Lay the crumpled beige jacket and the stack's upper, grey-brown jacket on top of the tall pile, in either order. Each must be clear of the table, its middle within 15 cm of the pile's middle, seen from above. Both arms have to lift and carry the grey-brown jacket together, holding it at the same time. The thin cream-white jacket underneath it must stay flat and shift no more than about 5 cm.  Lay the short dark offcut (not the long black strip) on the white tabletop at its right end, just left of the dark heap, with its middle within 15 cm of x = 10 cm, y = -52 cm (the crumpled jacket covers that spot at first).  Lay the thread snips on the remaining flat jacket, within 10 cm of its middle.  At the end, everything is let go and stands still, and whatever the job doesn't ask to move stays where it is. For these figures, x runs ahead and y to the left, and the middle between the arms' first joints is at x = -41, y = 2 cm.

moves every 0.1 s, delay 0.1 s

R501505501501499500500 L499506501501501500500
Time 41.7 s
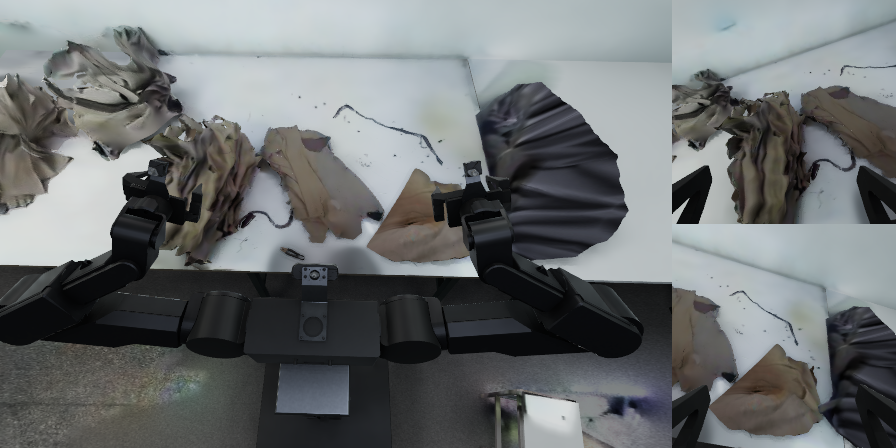C560 R570656363503540592596474508100e629670286 L418656366503537593595528486099e354672292

R501509502501498500500 L499512503501502501500
R504525504502496499500 L497531506503506502500
R505537507504494498500 L497546510503509503500
R507555509503491499500 L494565512502510502500
R506563510504489498500 L495569514505512503500
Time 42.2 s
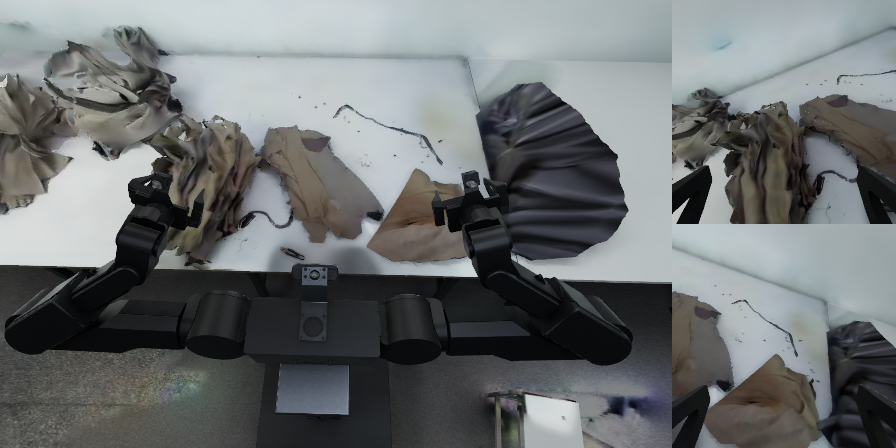C560 R571663365497532595594470513100e631682283 L416665369510526596592534481099e352687289

R506568512503490499500 L497576517503513502500
R505568513503490499500 L496574520503512501500
R502566516503489499500e485559472 L500570527503513502500
R504566520503489501500e484548476 L495567533503512500500e509528491
R504562526501491501500 L496568538493499496494e497505519
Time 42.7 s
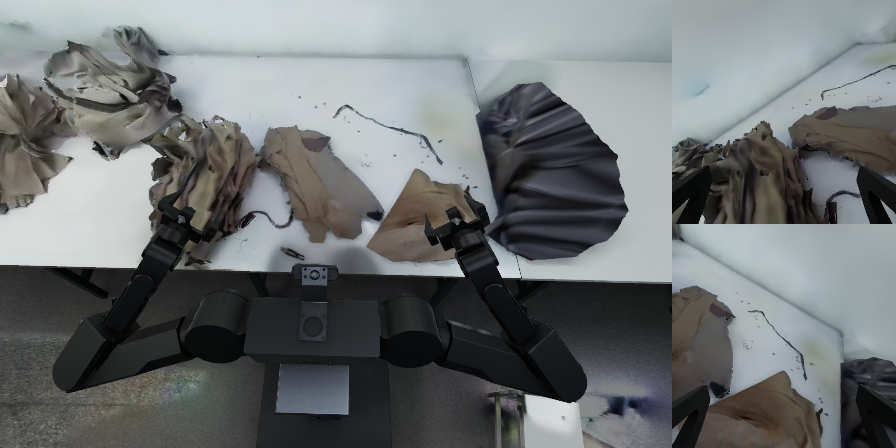C560 R571691371477517596586457528100e628713272 L418695378534510594580549466099e355717279

R504564529497494501500 L495563543486485490495
R498561531490497501492 L516554542484487492490
R496562533481501503492 L520551544484485492493
R488552536481500500489 L521552552484481489489e531574589
R485546537483500499493 L527555561483481486494e549586594
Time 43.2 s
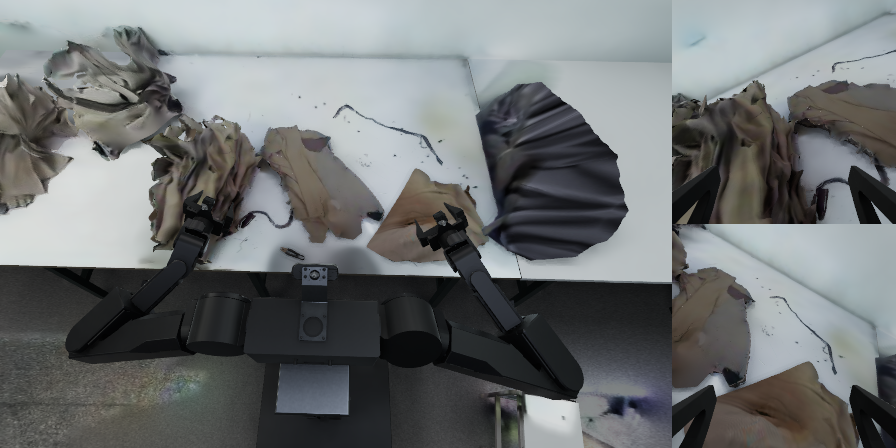C560 R569720385470527591585465539090e629716279 L417719397513523596592534479086e357722300

R484547539482501499489e494529559 L533552564483483486490e558572590
R482548545482503502493 L526544559485483488494
R477545550484502505490 L517543555485483491490
R477541548485502505494 L518544556485483491494
R485540545485503501490 L519543556485482492490
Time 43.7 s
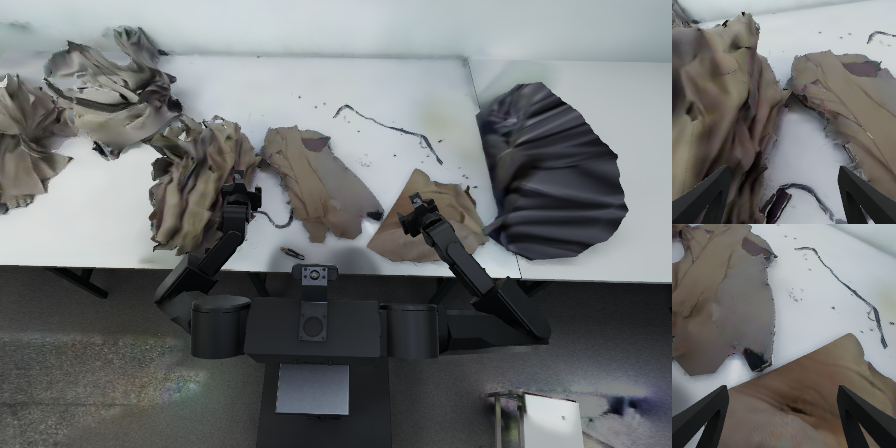C560 R559742403469553579586479547072e625727307 L430739424491546588599511505071e383750336

R484539547485503502493 L518544555484483492493
R480542545484503502489 L517544554484482492490
R482542545484503502494 L515545553484481492494
R484544540485503502491 L515549551483481492490
R488546537486503501495 L511553547483481491493
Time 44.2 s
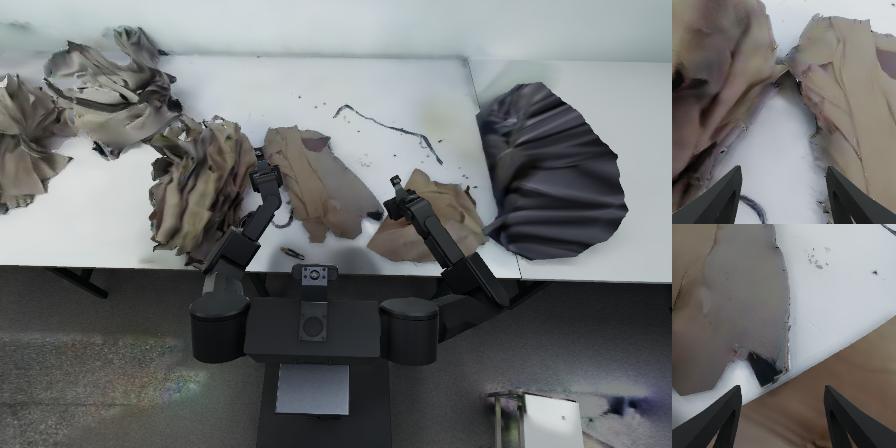C560 R550762423469571564587494548055e611740329 L441758449475567570594500533056e412753358

R491547527491502500500 L502554536487487494495
R494543523496502500500 L495554527491492498500
R497537515 L491551514494495499500
R498532512 L490546507495497499500
R499522508 L494530504496499499500
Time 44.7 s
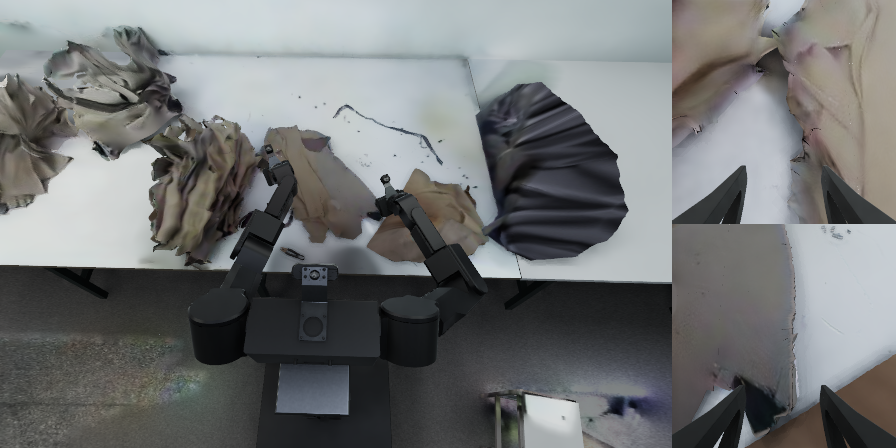C560 R545781433469576557588500548050e602745339 L443779465470575559589499546050e430748368

R499516505 L497521501496499499500
R500508503 L499508502
R499505501 L501501501
R499503501 L501499501
R499502501
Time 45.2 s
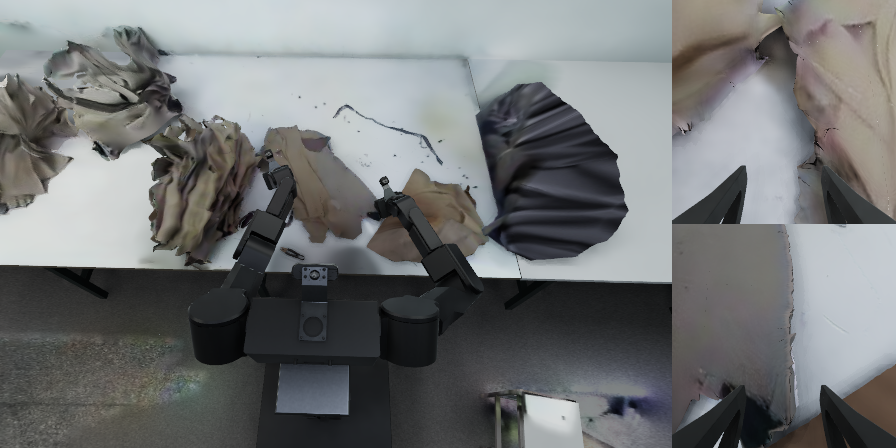C560 R545786435470576557588500547050e600746340 L442786465470577556588501547050e432748368

R499502501
R499503501
R499501501
hold
hold
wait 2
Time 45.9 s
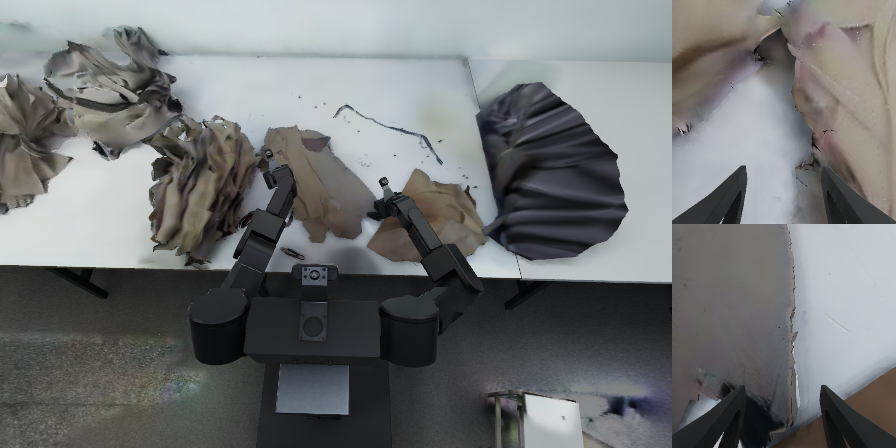C560 R545786435470577557588500547050e599747340 L442786465470577556588500547050e432748369

hold
R499504503 L499505502
R498510505 L498511504
R497517505 L496517503
R498519505 L496519503
R500517505 L496518502
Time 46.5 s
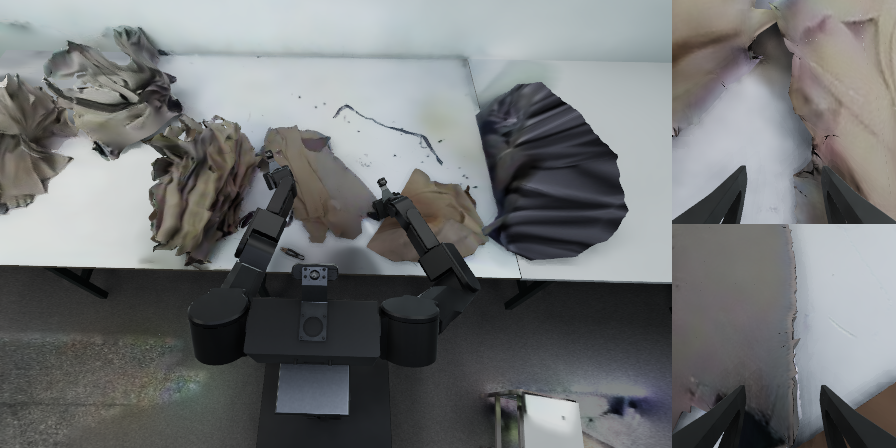C560 R544790437469576557588500547050e598747342 L442790467471577557589500546050e434747369

R501514505 L497514501499498500500
R501511504 L498511501
R500512503 L498511501
R500513501 L497513500
R500515501 L496516499
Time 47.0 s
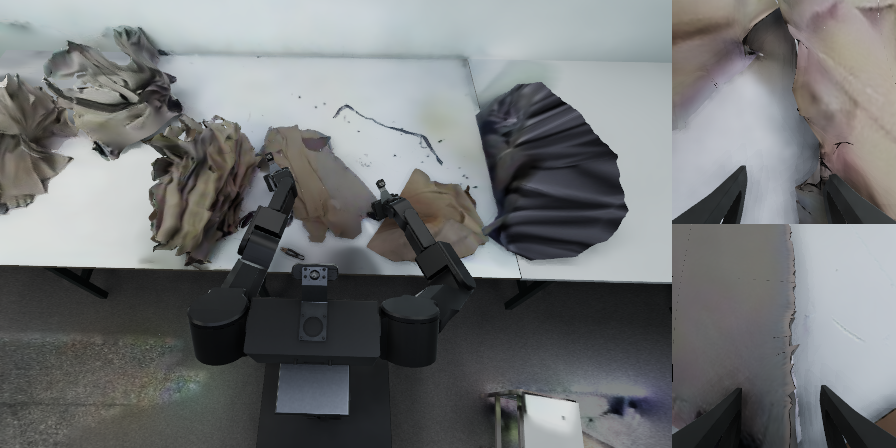C560 R543795439469576558588500547050e595748343 L441794469470576557588499547050e436745371

R500515499 L497517497
R501515497 L497516494497499500500
R501513496 L497516492497499500500
R502512495 L497516491497500500500
R501512495 L498516491496500500500
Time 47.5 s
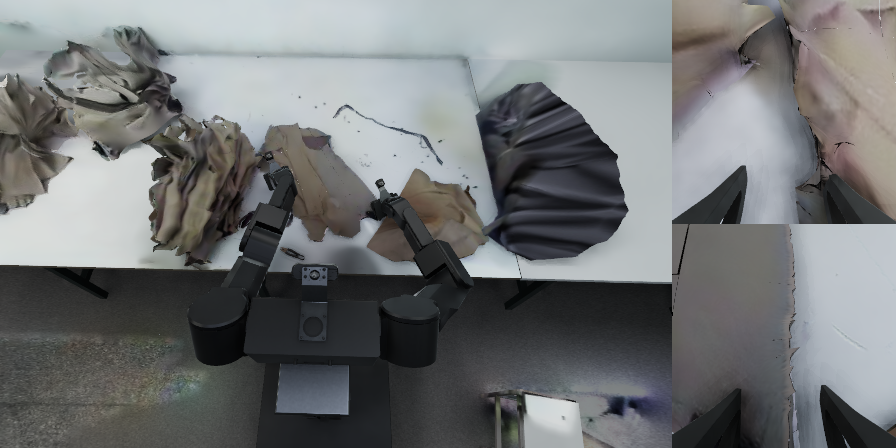C560 R543796441469575559588500547050e594748344 L441794471470575559588498547050e437743373

R501512495 L497516491496500500500
R502512495 L497517491496499500500
R501513495 L497517491497499500500
R501513495 L497516491497499501500
R502513494497499499500 L498517490496500501500
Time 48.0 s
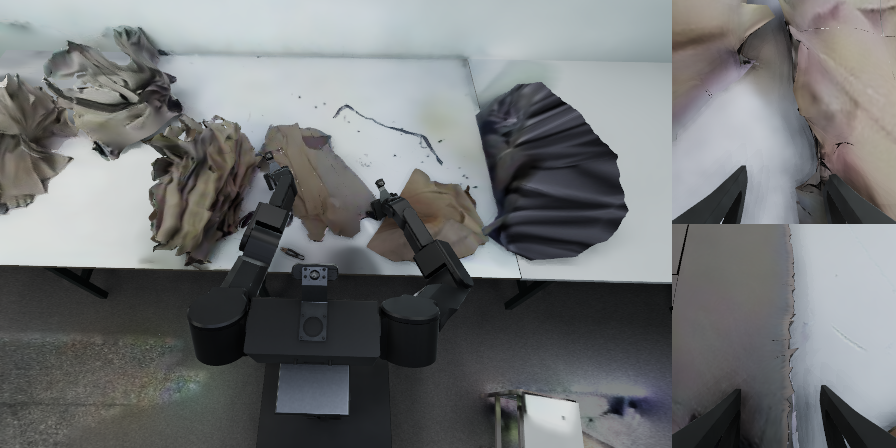C560 R543796441469575559588500547050e594748345 L441795472470575559588498548050e437743373

R502513494497499499500 L498517490496500500500
R502513494497500499460 L498517490496500500460
R502513494497501499460 L498517490496500500460
R502512494497501499465 L497517490497499501463
R505510495498501499485 L498513493498500501483
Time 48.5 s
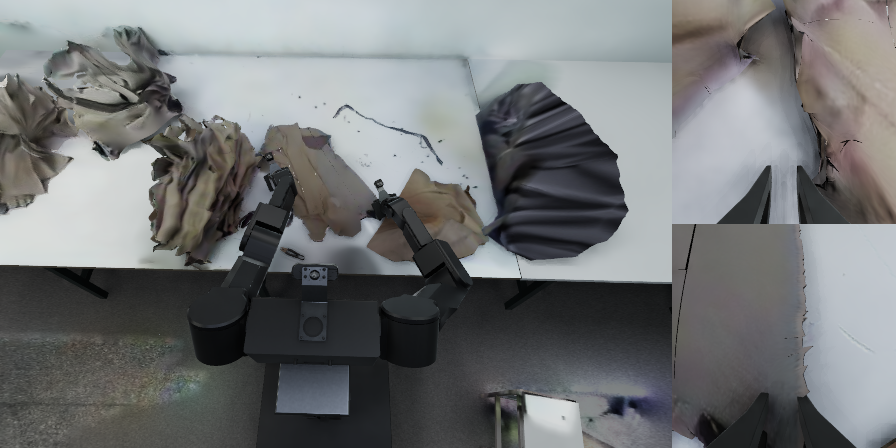C560 R542797441468575558588500548012e593748345 L440796471470576558588499547013e437743373

R503509495498500500492 L499509495498500500491
R504509495498500500493 L499508495498500500491
R504508495498501499493 L499507496499500500491
R503509495 L499508496
R502509495 L499508496
R502509495 L499508496
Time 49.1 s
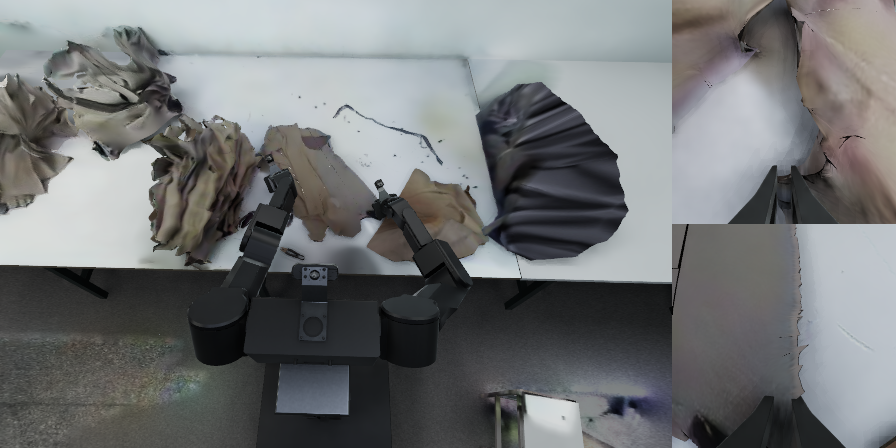C560 R542797441469575558588500548009e593748345 L440797470470576557588499547009e437743372

R503510495 L499508496
R503510495 L499507496
R503510495 L499507496
R500500500500500500493 L500500500500500500491
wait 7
R501496499 L501495499
R501492499 L501490499
R501479498501500501493 L503476499503501502491
R501467498503499501493 L505462500506501503491
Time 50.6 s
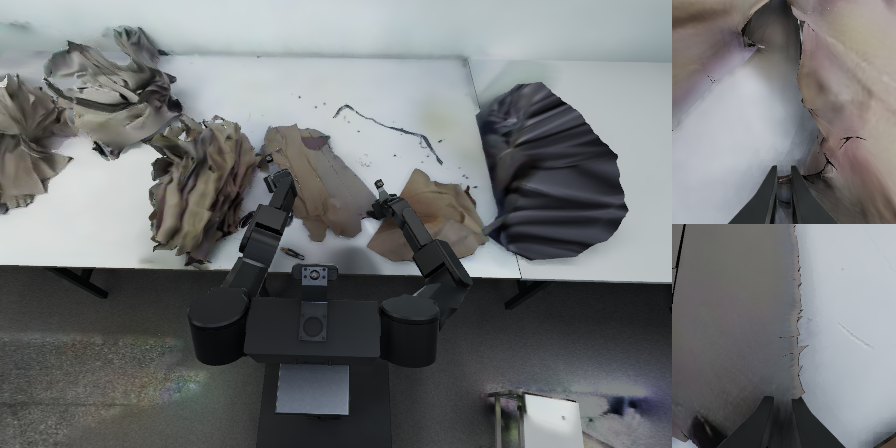C560 R543797440470577556588500548009e594748345 L440797468470578555587500548009e437744372

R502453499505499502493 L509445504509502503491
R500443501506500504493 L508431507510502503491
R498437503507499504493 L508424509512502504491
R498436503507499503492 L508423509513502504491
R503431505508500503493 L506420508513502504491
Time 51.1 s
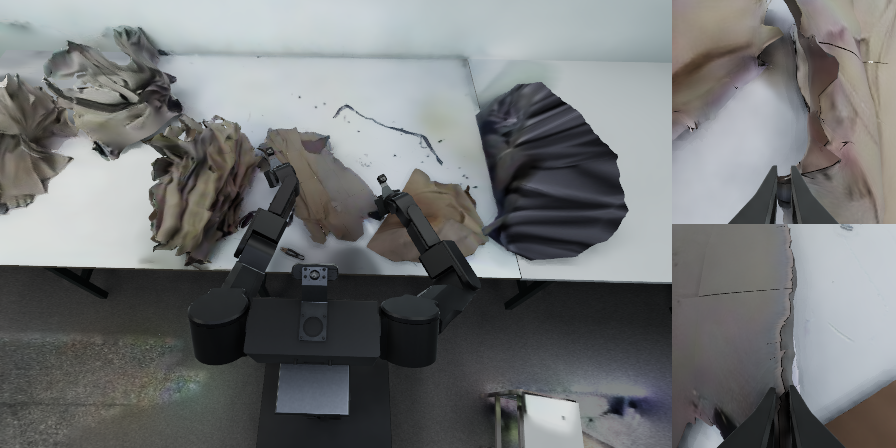C560 R543784436469577555588501548009e599745342 L444780465467576557587501549009e433747369

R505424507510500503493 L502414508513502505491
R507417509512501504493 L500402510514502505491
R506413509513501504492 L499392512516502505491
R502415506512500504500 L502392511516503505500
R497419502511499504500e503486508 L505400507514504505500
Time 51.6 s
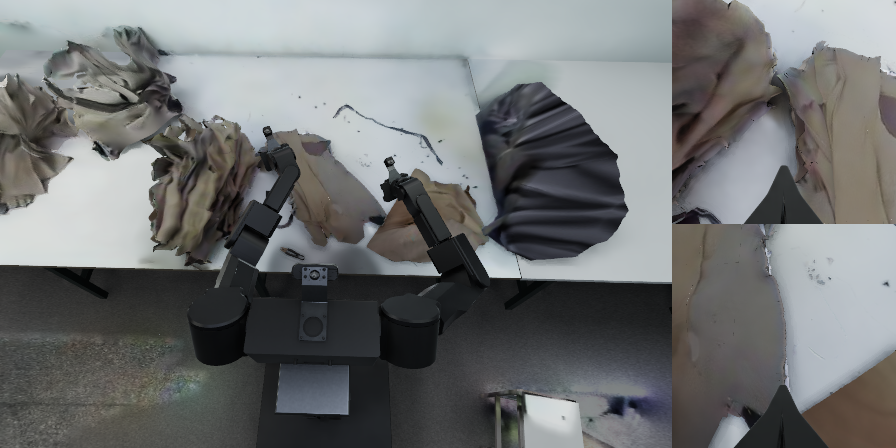C560 R545757437467572561588501547000e603740343 L444749465464568564588501548000e427740373

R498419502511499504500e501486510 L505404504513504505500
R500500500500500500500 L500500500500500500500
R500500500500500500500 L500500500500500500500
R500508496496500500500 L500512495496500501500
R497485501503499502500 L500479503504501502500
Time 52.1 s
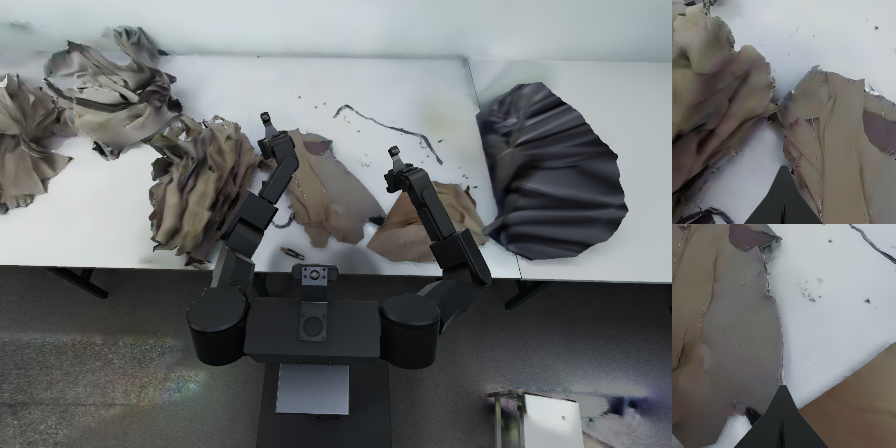C560 R547747437467571562589501546000e604737344 L445738464464567565588502547000e425733377

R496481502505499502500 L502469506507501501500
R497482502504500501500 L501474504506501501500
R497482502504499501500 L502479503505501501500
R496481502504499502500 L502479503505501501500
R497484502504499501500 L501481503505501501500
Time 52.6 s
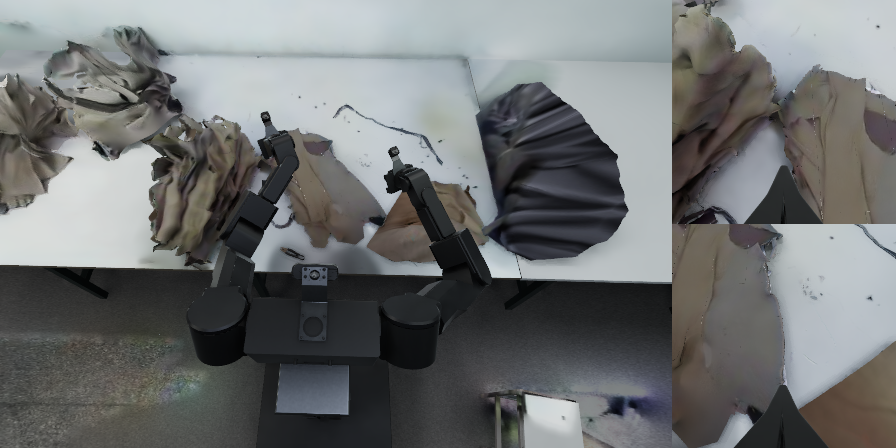C560 R547746437467571562589501546000e604737344 L445735464464567565588502547000e425732377

R498490501 L501487502504501501500
R499497500 L499496500
hold
hold
hold
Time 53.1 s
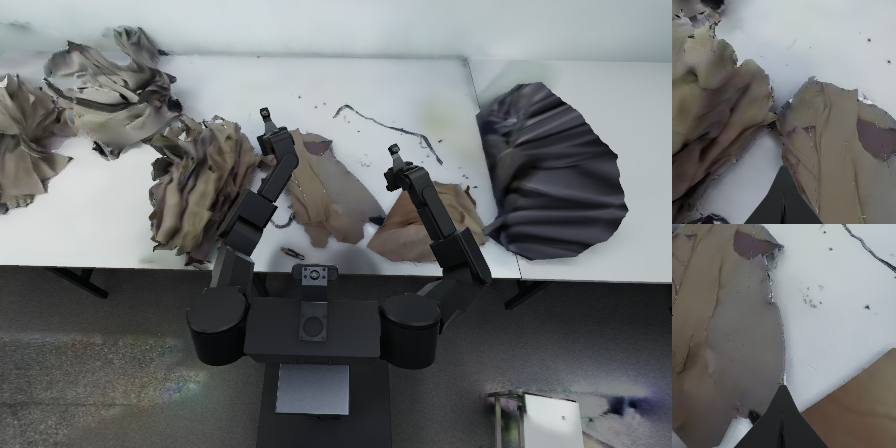C560 R546744437466569564588500547000e604737345 L445731465464564568589500546000e424731377

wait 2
R500503500500500500514 L501505500499500500514
R500507500499500500509 L500510500499499500509
R500519500498500499512 L500523500498499499513
R500531500 L500538499496499498505
R500546499496500498513 L500555498493499496513
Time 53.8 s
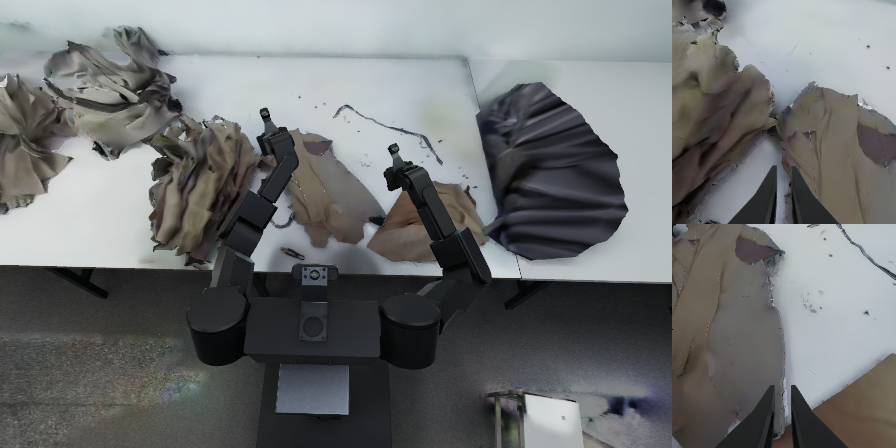C560 R546743438465566566588499548012e604737344 L445733466463562570589500546010e425732377

R500560497493499498511 L500561498493498495510
R500563497492499498515 L498560498494498495516
R502560498493500497510 L499560498494498495511
R502558497494500497515 L498560497493498495516
R500560495493500498510 L499561496492498495511
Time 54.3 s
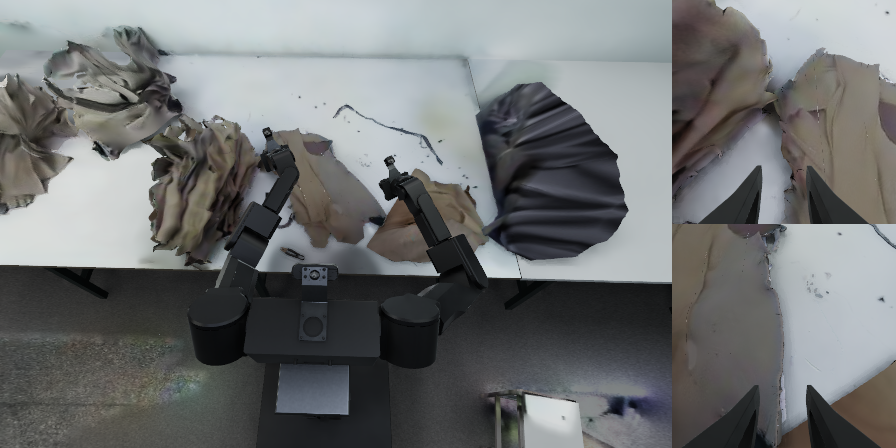C560 R545761439465569564587498550034e602741342 L444756466466567566588499547031e428742372

R501556495493500498512 L499555496493498496513
R501552495494500497508 L499551496494498496508
R502540495495500498507 L500538496495498496508
R501532493495500499500 L501529495495498497500
R502524494496500499500 L502517497497499497500
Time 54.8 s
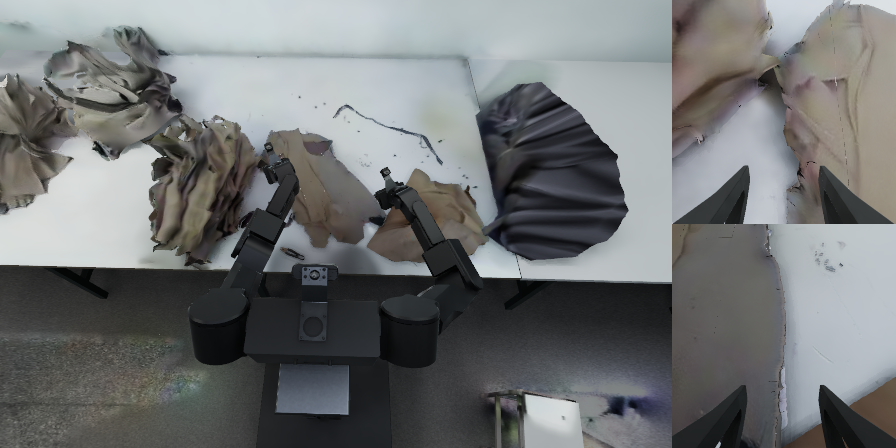C560 R545776440466571561586498551049e600745342 L443775466467571562587498548047e431748369

R501519494496500499500 L503512497497499497500
R501518494496501499500 L503510497497499498500
R500516494497500499500 L503510497498499498500
R500516493497500499500 L503509497
R501516493496500499500 L503509497
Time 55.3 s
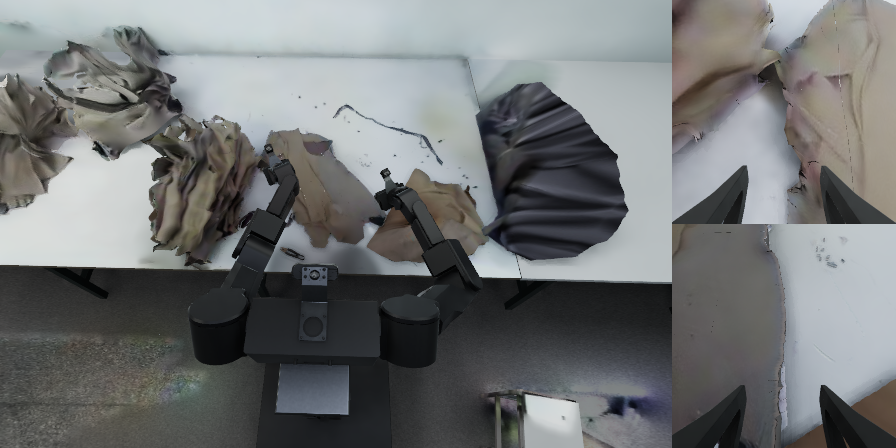C560 R545778440465572561586499551050e599745342 L443776466467572561587498549048e432748369

R501514494497500499500 L502509497
R501507498 L501506498
R499503499 L500503499
hold
hold
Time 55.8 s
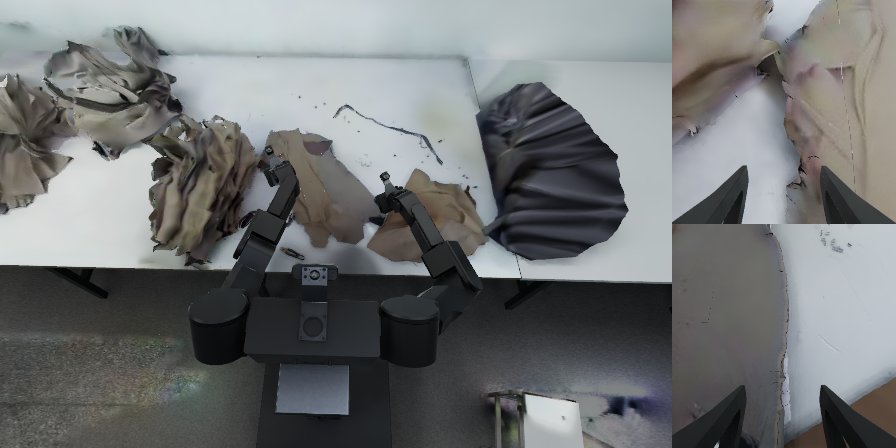C560 R545782438466574559586499551050e599746341 L444778465468573560587498549048e432748368

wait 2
R500504499 L499505499
R499509499 L498512499
R499518498 L497523497498500501500
R499523498499501500500 L497528496
R500520498 L498521497
R500516498 L498517497
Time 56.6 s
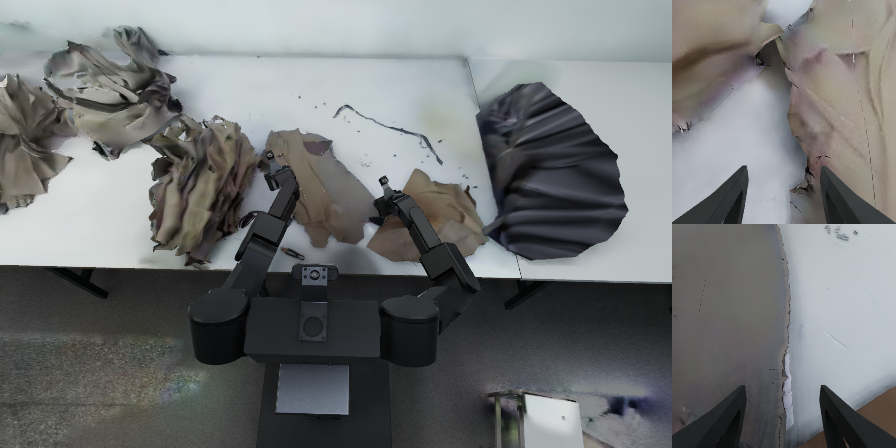C560 R545788438467574559586499550050e598748341 L443786465467573560587499549048e434750367

R500513500 L498514499
R500514499 L499515498
R499514498 L499516497499500501500
R500511499499501500500 L499514498
R500510500 L499512499
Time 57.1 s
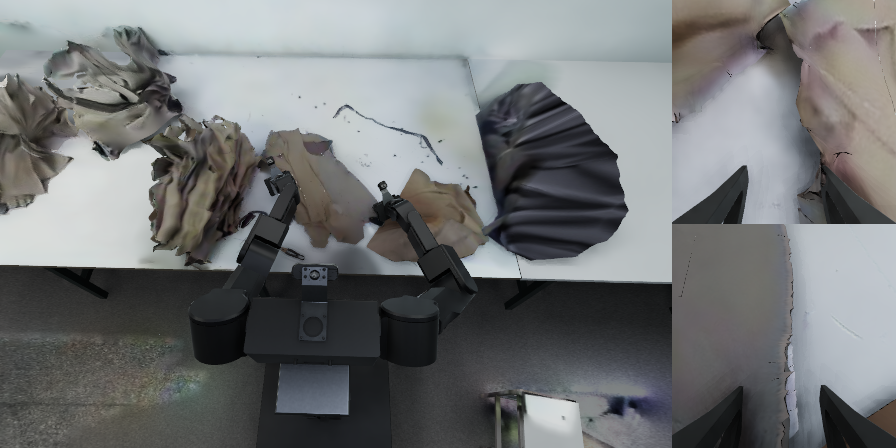C560 R545794438467574559587499550050e596749341 L442793464467573560587499549048e435752366

R500510500 L499512499
R500512498 L498513498
R501512497 L498513497
R501511497 L497512496497500500500
R501511496 L497511495497500500500
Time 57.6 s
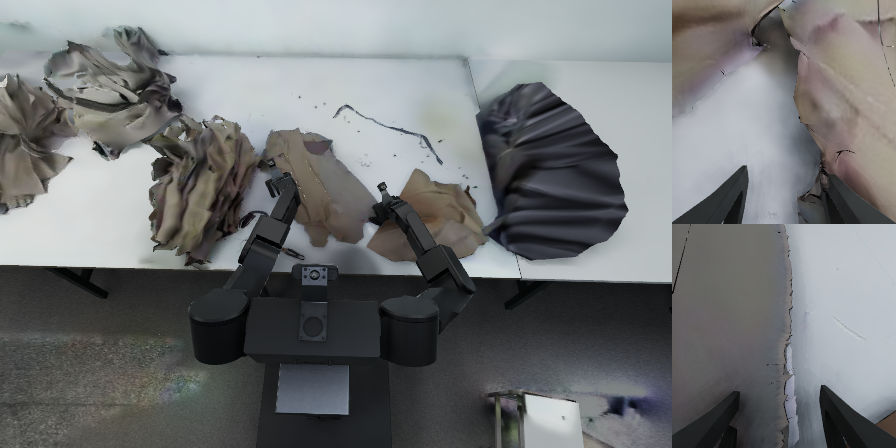C560 R544796439467573560587499549050e596750341 L442795465467571562587498549048e436752366

R501511496 L498510495497500500500
R501511496 L498510495497500500500
R501511496 L498511495497500500500
R500511495 L498511495497500500500
R501511495 L498511495497499500500
R500511495 L498511495497499500500
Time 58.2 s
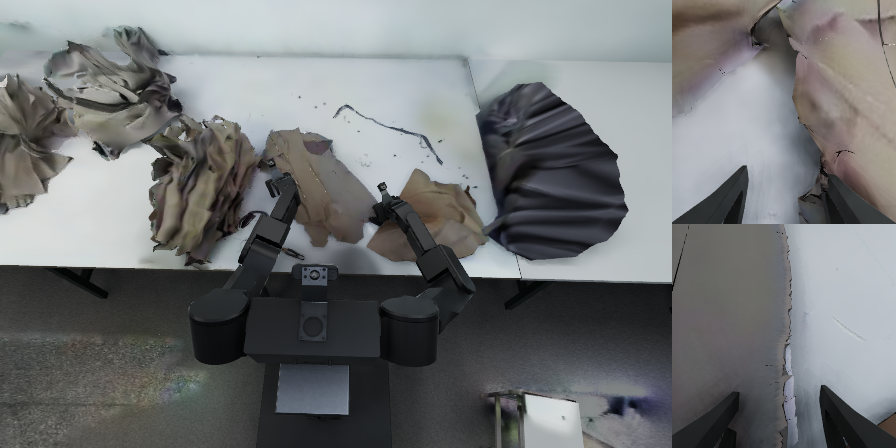C560 R544797439467572561587499549050e595750341 L442795465467571562587499549048e436752366

R501512495 L498511495497500500500
R501512495 L498511495497500500500
R500512495498500500460 L498511495497500500460
R501512495498500500460 L498511495497500500460
R502512495497501499465 L497510494497499500463
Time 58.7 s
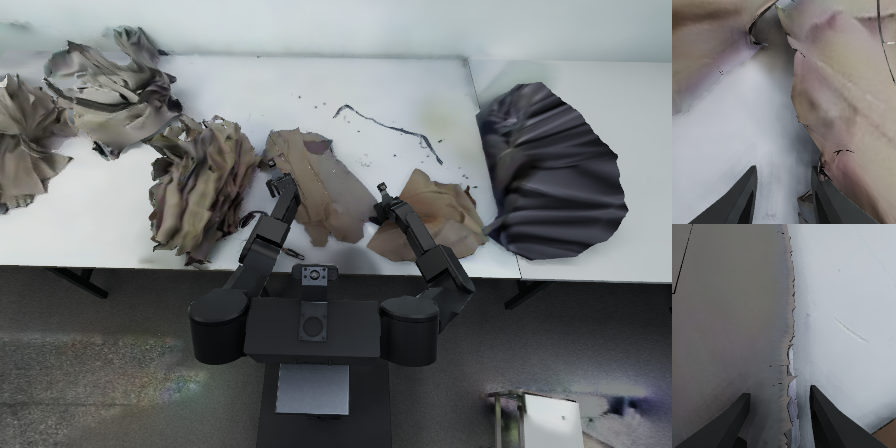C560 R543797439466572561587500550026e595750341 L442796465467572561587499549026e436752366

R507511496497501498485 L498505497498500500483
R506510495497500499492 L499504497499500500491
R506509496498501499492 L499503498499500500491
R506509496498501499492 L499503498499500500491
R506509496 L499505498
R505509496 L499506498
R506509496 L499505498
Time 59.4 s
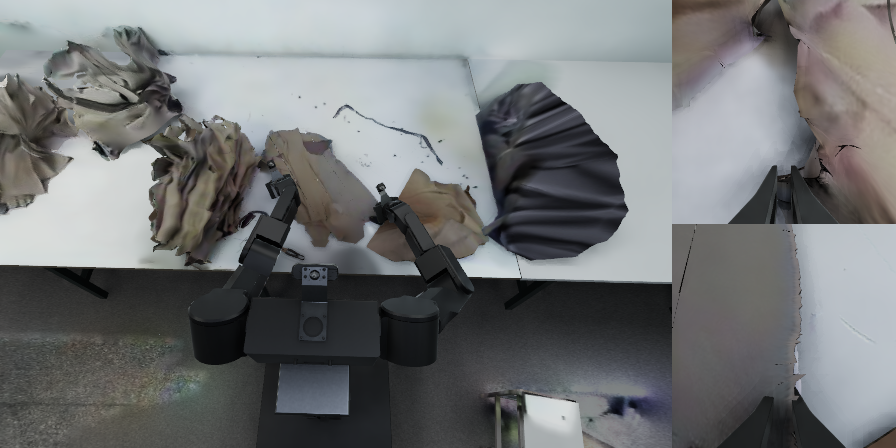C560 R543797439466572560587500550009e595751341 L442797465467573560587500549009e436752366

R506509496 L499505498
R506509496 L499505498
R506509496 L499505498
R500500500500500500492 L500500500
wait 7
R501496499 L501495500500500500491
R502492499 L501491499
R502481498 L503477499502500501491
R502469498 L505465499504501502491
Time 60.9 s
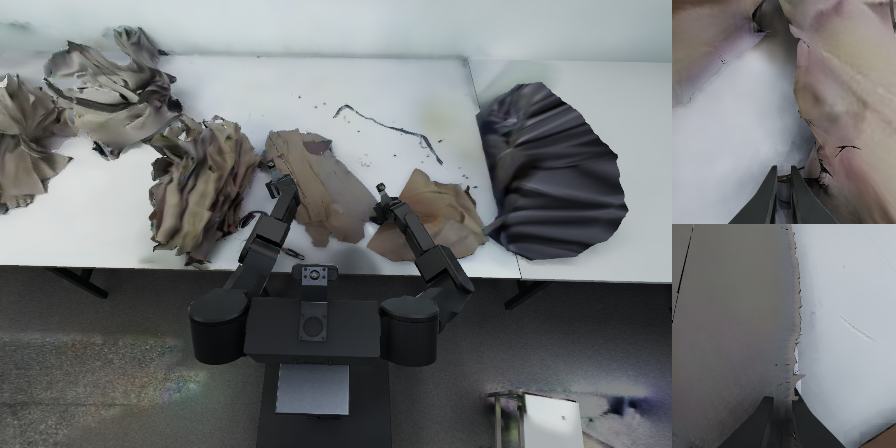C560 R543797438467574559587500549009e595750341 L442797464467575558587500550009e436752366

R501456499503499502492 L505451501505501502491
R498446501505499503493 L505440504507501502491
R498439503506499503493 L505433507509501503491
R497437504507498502493 L506429508510502503491
R501435506507499502493 L506427509509502503491
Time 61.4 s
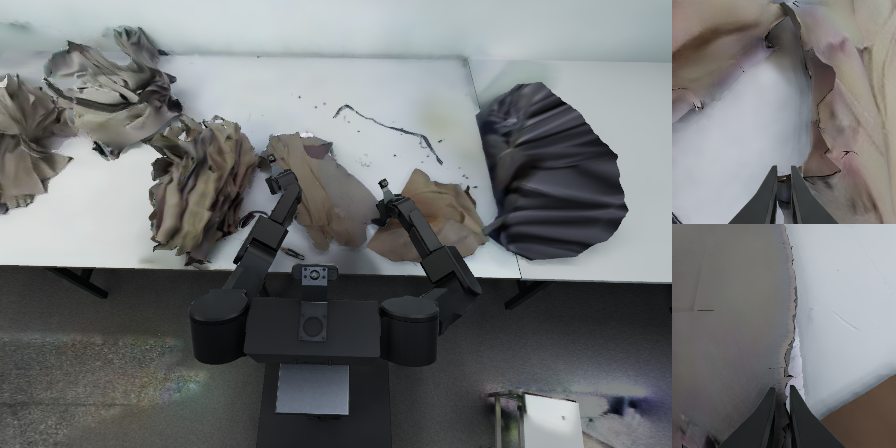C560 R544787433467576555587502550009e599748339 L444783459465575556586502550009e432752366

R505431509508500502493 L506421511511502503491
R507433511509501502493 L504423513512502503491
R508438510509501502493 L501431511511502503491
R508450510509501502493 L497445510510501503491
R507458509508501502492 L496454509510500503491
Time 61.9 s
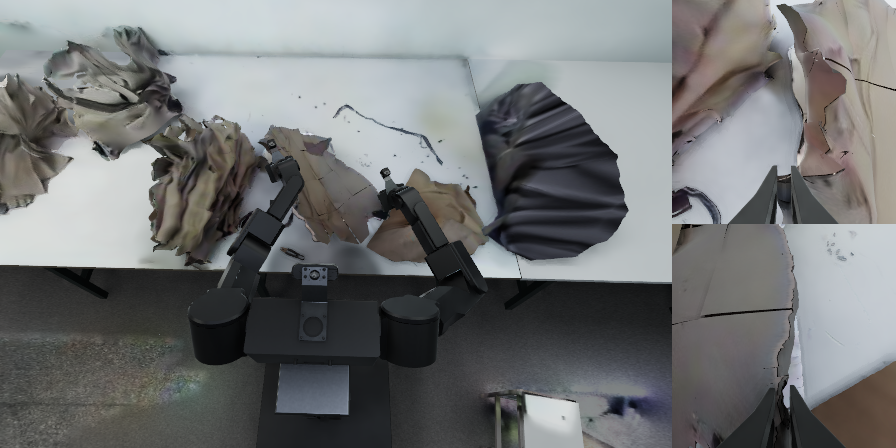C560 R544769433465574557586502551009e602744340 L447762459466573560587501549009e429746370

R507468508506501501492 L496465507508500503491
R506471508506501501492 L496470508507500502491
R507472508506501501492e502496501 L495471508507500502491
R507473508506501501492 L496471508507500502491
R505475508506501501493 L496471508507500502491
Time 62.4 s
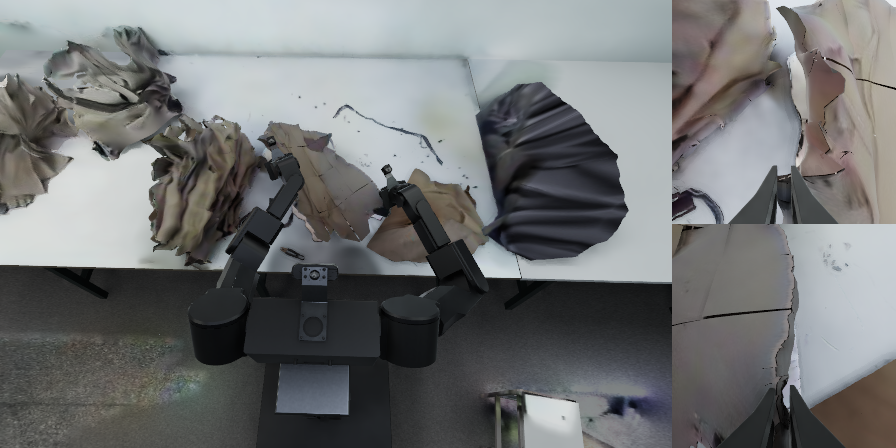C560 R544766433464574558586502551009e603743340 L448760459465572561587501549009e428745370

R502479506505501501492 L496471508507500502491
R503481506504501501492 L496476507506500502491
R503486504503501500492 L496487504504500501491
R503494502 L497496501
R502499500 Le496497501
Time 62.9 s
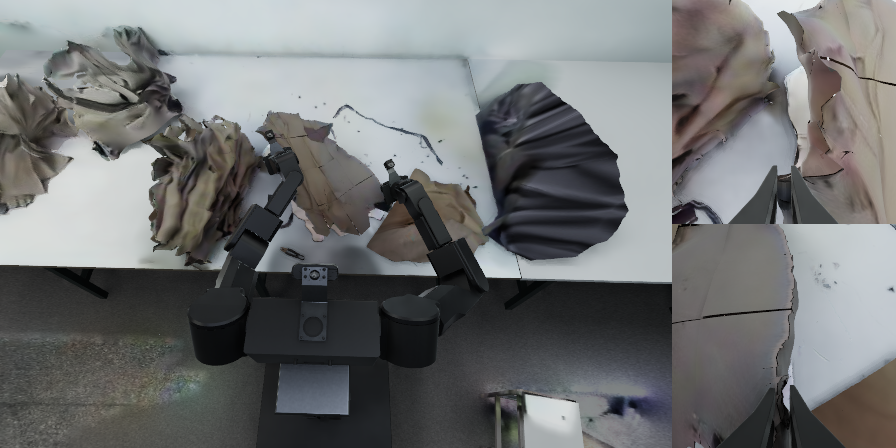C560 R545760435464570561586500550009e603743340 L447752461464567565587499549009e427742372

R502500500
R502500500
L501498501
L502498501
L502498500
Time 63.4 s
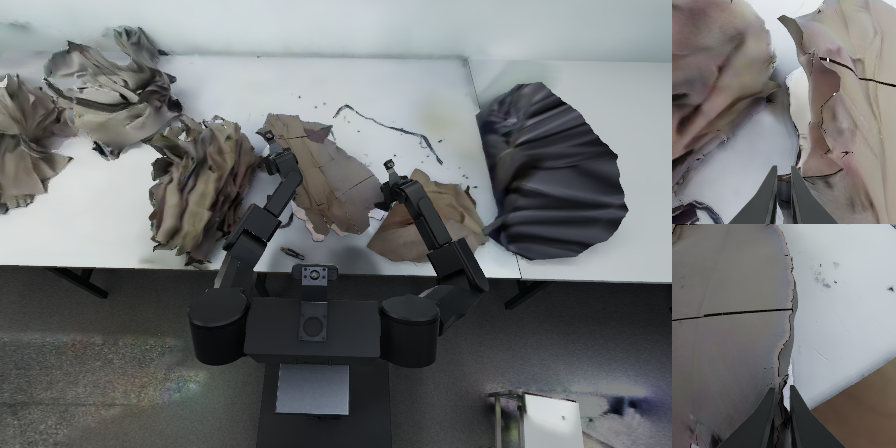C560 R545760435464570561587500550009e603743340 L446753461464567565587499549009e426742372

L501499500
hold
hold
hold
hold
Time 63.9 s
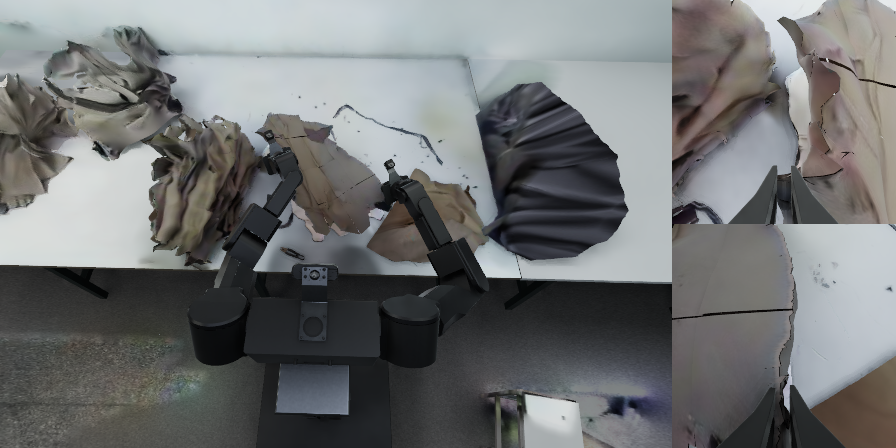C560 R545760435465570562587500550009e603743340 L446752461464567565587499549009e426742372

hold
hold
hold
hold
hold
